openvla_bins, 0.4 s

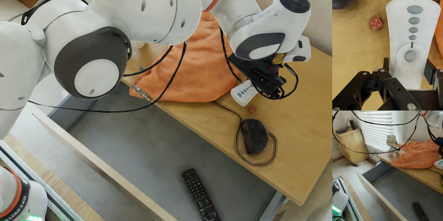R 273 -80 1004, 2 44 90, -63 -70 35, 53. Camera 912, 0 -43 -90

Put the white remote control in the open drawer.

75 160 90 128 128 128 36
